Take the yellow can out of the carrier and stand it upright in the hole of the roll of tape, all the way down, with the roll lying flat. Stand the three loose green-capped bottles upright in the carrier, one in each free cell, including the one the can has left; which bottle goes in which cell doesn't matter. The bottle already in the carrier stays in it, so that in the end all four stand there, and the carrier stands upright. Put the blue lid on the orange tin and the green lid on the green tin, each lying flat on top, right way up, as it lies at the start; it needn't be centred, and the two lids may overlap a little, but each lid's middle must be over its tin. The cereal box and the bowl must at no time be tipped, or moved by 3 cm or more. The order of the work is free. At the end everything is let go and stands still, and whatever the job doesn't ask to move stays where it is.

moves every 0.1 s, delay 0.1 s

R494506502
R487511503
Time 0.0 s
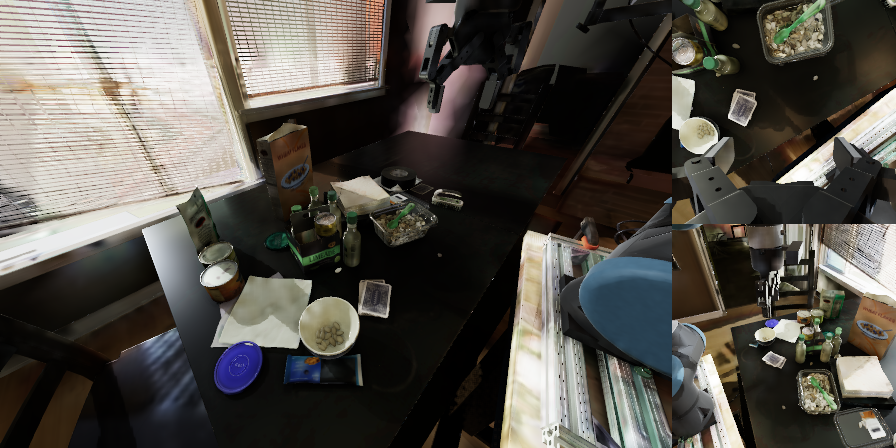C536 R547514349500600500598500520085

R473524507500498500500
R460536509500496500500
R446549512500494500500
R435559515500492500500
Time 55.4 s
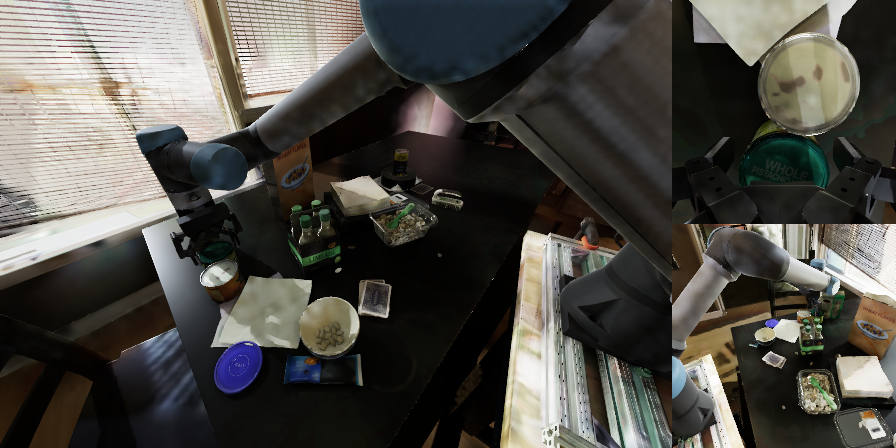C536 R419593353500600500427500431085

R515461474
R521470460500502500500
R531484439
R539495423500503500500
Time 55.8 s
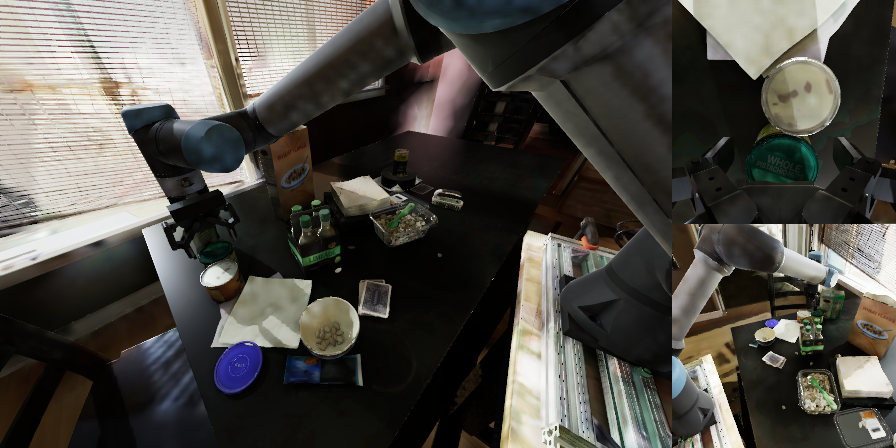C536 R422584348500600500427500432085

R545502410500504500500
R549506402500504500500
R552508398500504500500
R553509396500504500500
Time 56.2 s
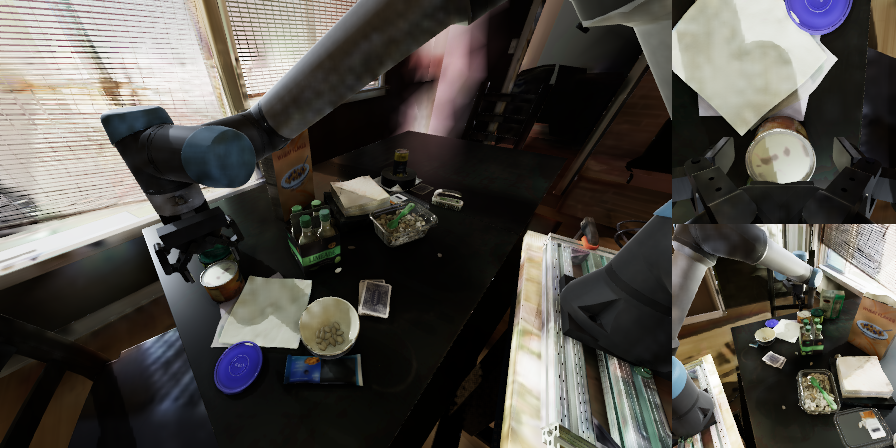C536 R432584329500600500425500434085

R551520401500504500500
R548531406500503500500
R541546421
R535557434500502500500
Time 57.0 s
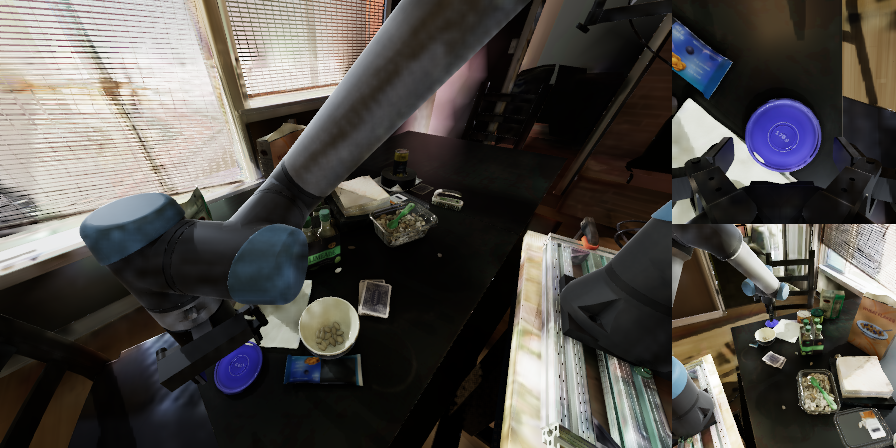C536 R450600292500600500422500437085

R506516492
R504510495
R504507497
R503506497
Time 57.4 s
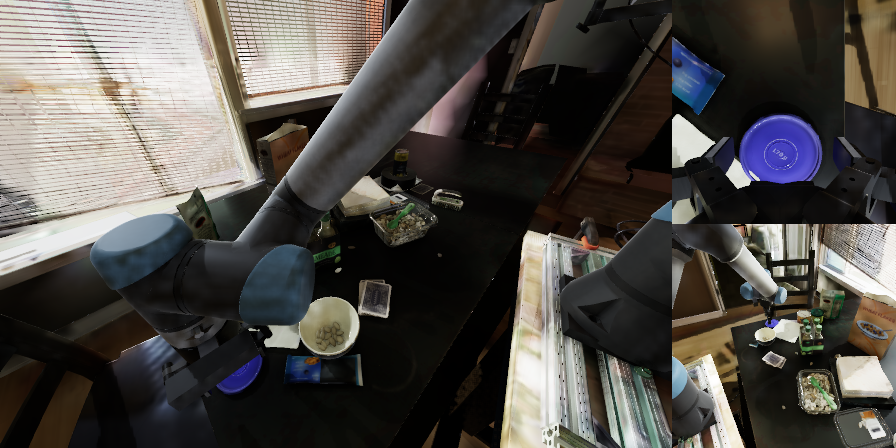C536 R451603290500600500422500437085

R503505498
R502504498
R501502499
hold
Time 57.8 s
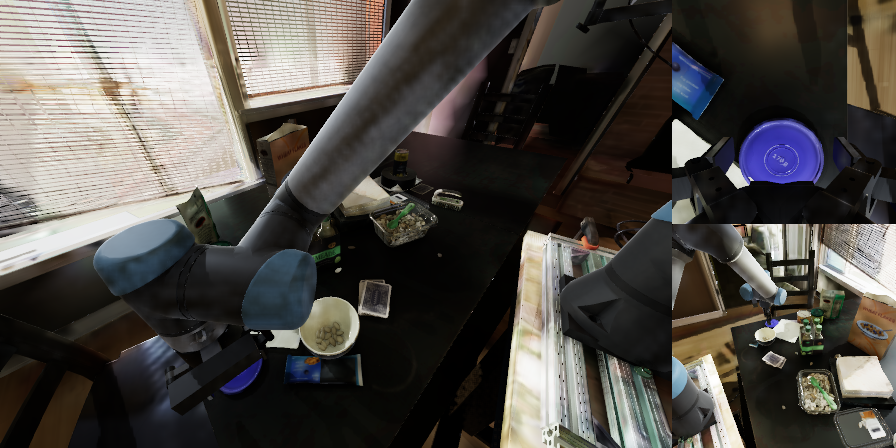C536 R452605289500600500422500437085

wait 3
R501504501
R503509500
R503512500
R502512500
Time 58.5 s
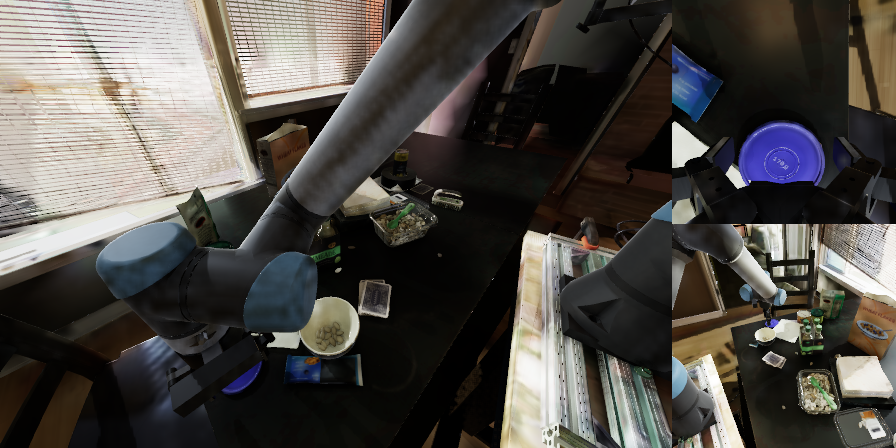C536 R452606289500600500422500437085

R502512501
R501510501
R501510501
R500509501
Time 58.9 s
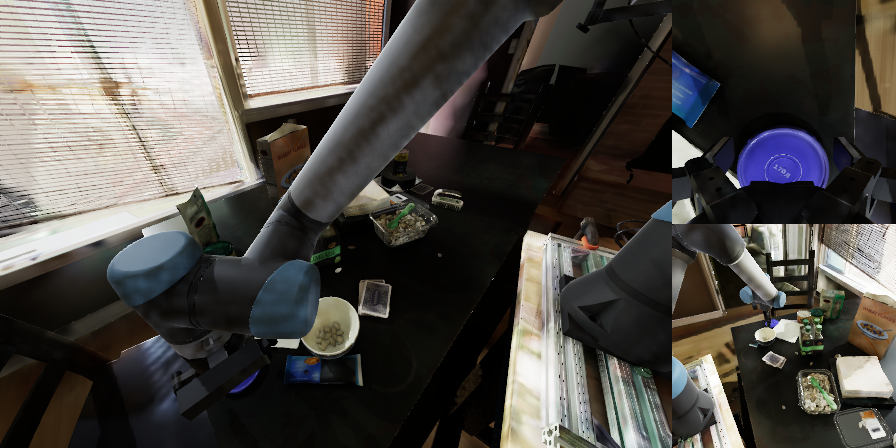C536 R452608289500600500422500437085

R500507501
R500505501
R500503501
hold
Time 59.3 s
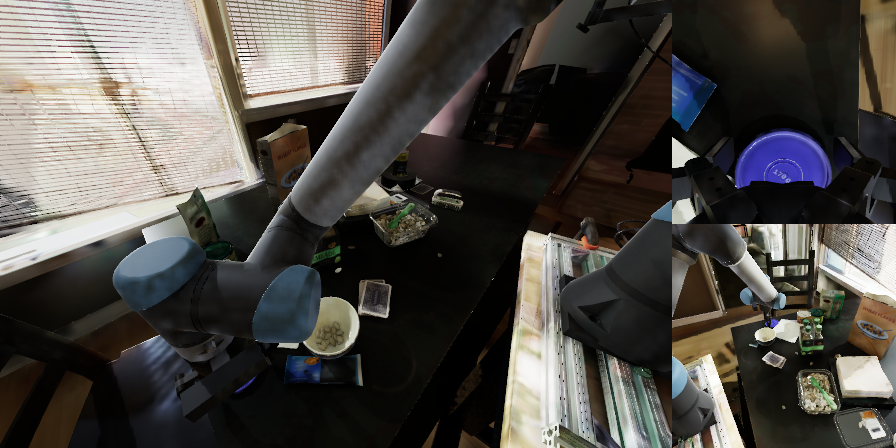C536 R453610289500600500422500437085

hold
hold
R500500501500501500493
R500500500500501500493
R500499500500501500485
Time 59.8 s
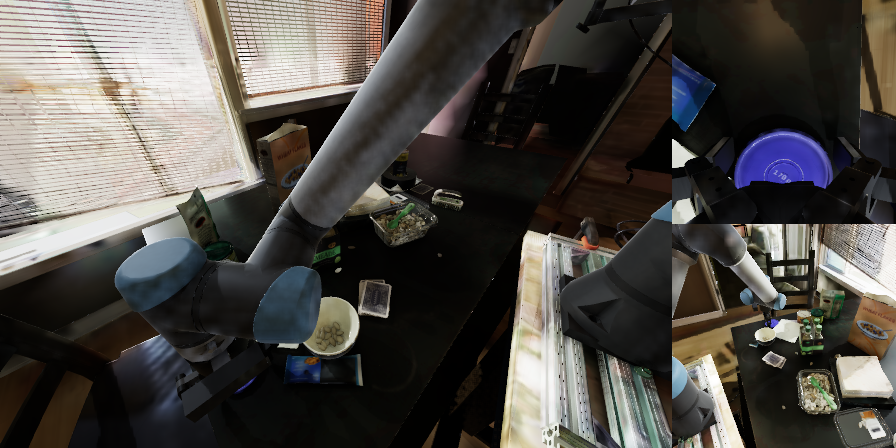C536 R452611289500600500422500438085

R500499500500501500485
R498491503500500500486
R497483506500500500488
R493465513500500500483
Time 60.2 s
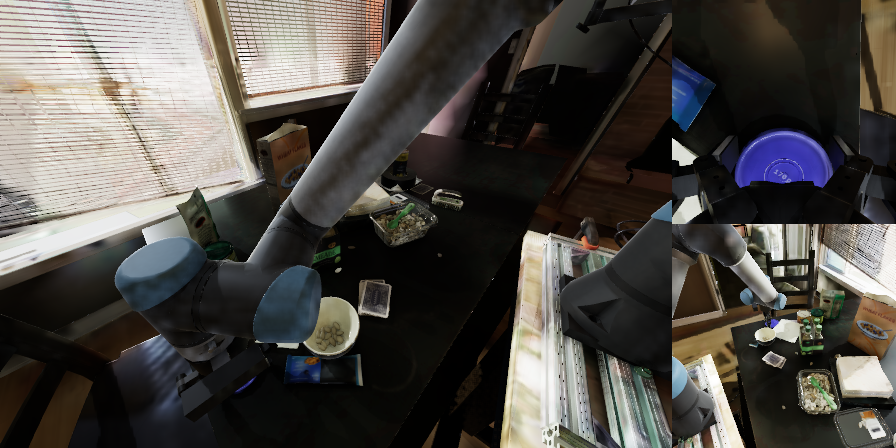C536 R453610289500600500422500438077

R489447520500500500483
R482433530500500501483
R478424538
R470434552
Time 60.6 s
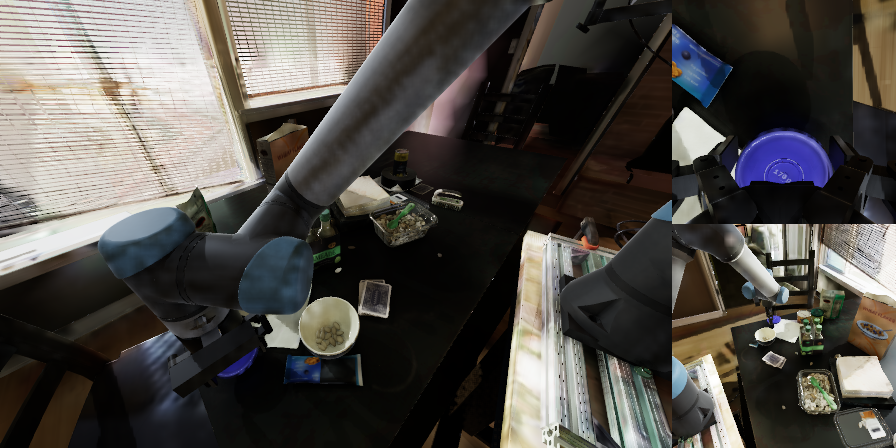C536 R451603293501600500421501438077

R464445564
R458462576
R453475586
R453485585
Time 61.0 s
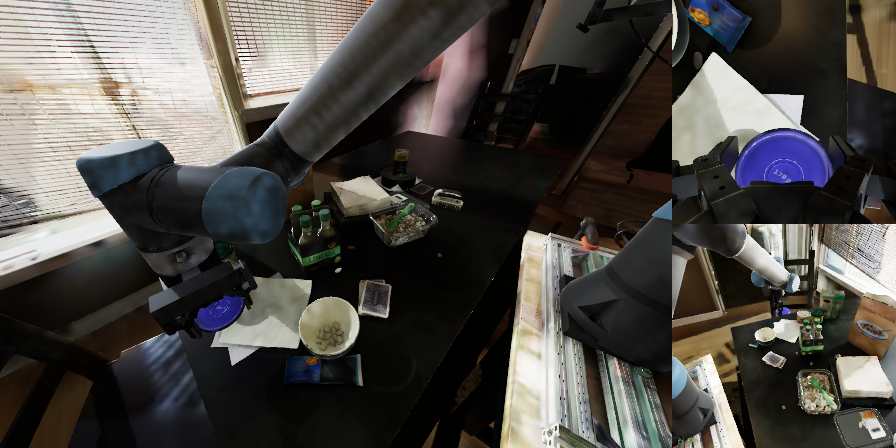C536 R443588308500600500421500438077

R456492582
R464496567
R471497553
R481498535
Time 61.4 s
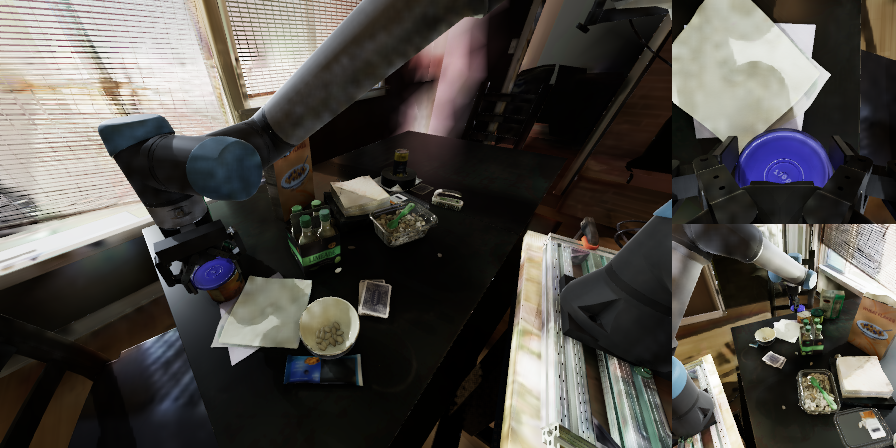C536 R432586327500600500421500438077

R488499521
R493499511
R497499505
R498499502
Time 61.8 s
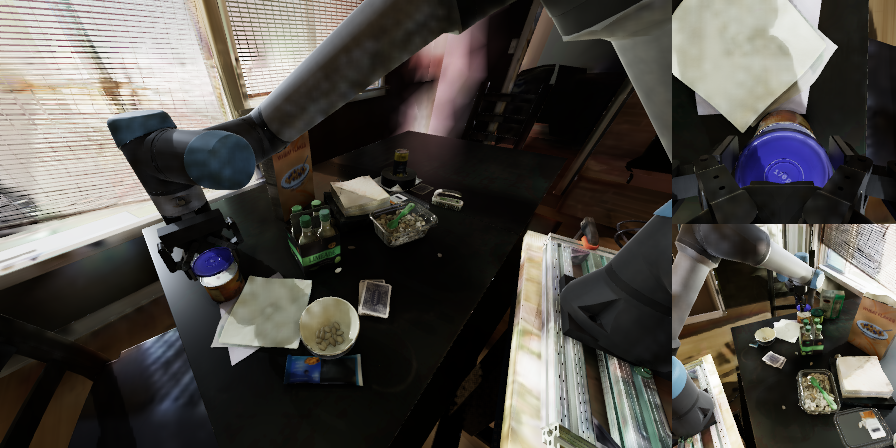C536 R429585334500600500421500438077

hold
hold
R499506499
R500513498
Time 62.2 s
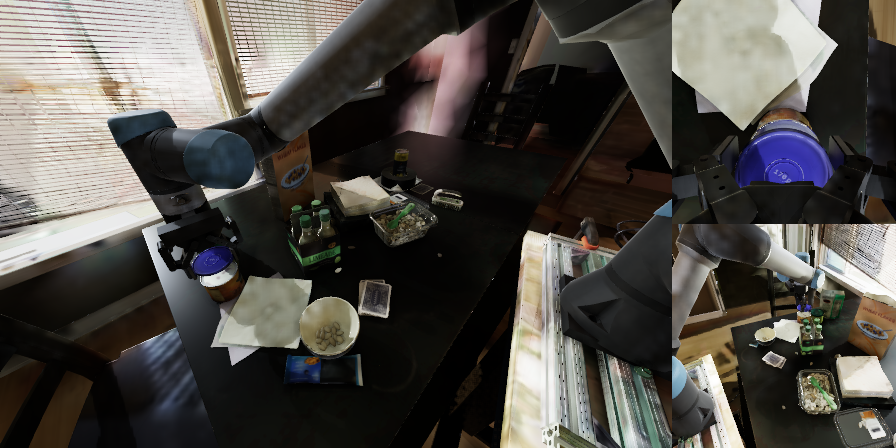C536 R428585335500600500421500438077

R500519498
R501524498
R501525498
R501524498
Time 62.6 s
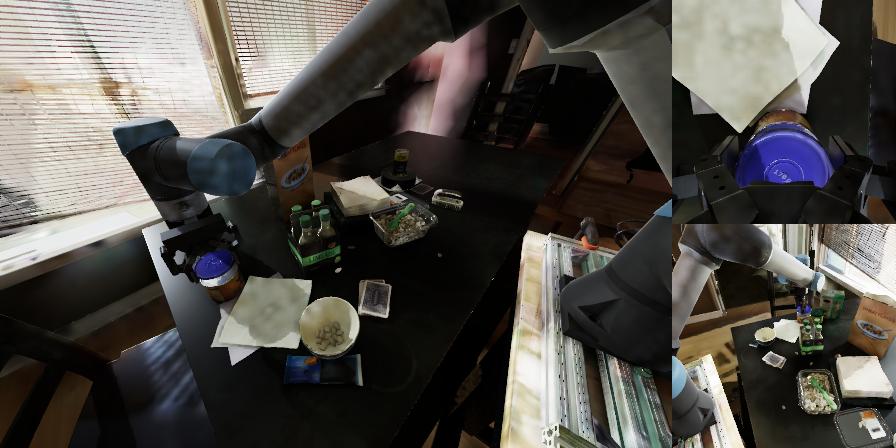C536 R428589335500600500421500438077

R501518498
R501512498
R501507498500500499514
R501504498500500499508
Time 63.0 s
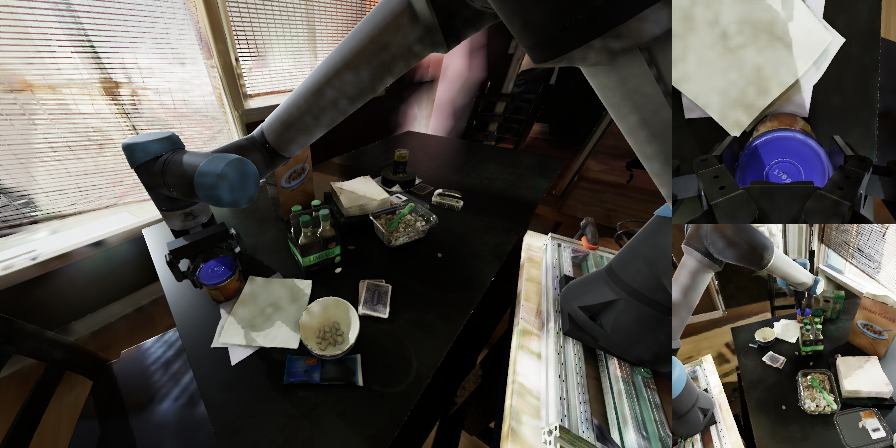C536 R428593335500600500421500438077

R501502498500500499508
R500501498500500500508
R500499499500500500507
hold
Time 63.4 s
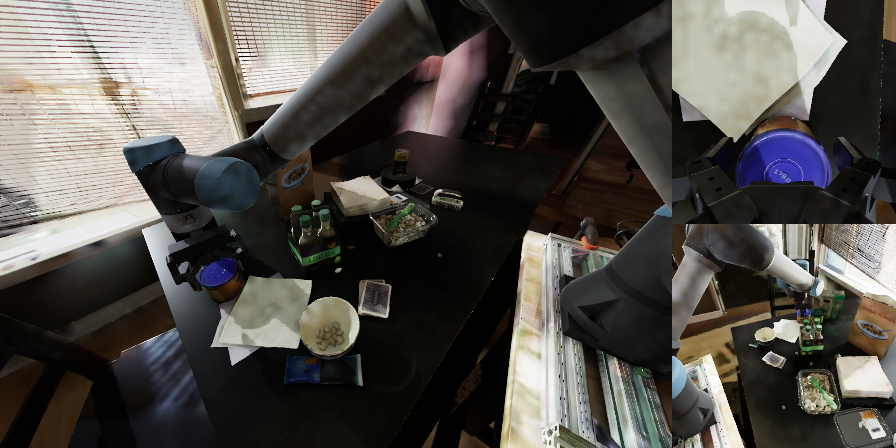C536 R428594334500600500422500438085

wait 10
R501490499
R502481497
R505460494
R508441490
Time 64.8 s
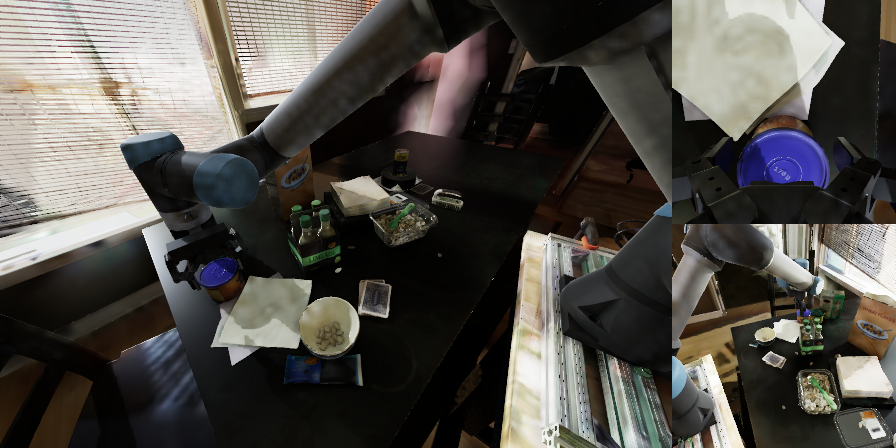C536 R429592334500600500421500438085

R509428488
R511420486
R509430487
R508440489
